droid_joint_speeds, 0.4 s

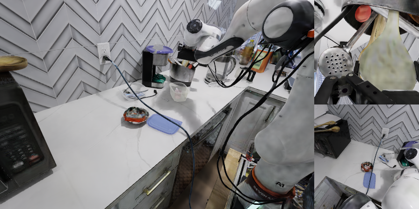R joints -41 12 7 -105 -68 153 87, 611 -469 245, 35 -74 -57, 92 39 7, 81. Camera 163 511 504, 47 -69 -55, -80 -60 7

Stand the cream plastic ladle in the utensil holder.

[0.01, 0.02, -0.03, -0.03, -0.12, 0.05, 0.13, 0.54]
